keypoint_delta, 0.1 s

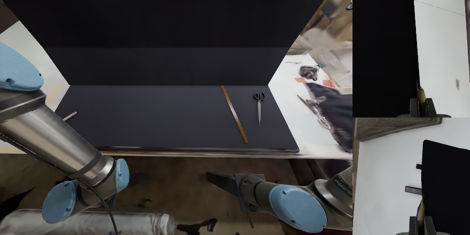R 630 171 724, 19 73 66, 7 66 -75, 10. L -619 169 737, -16 73 67, 7 -67 74, 9. Camera 650, -1 91 43, 100 1 0

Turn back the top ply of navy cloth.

R501540556500505493499493508 L499539556500505494501493507
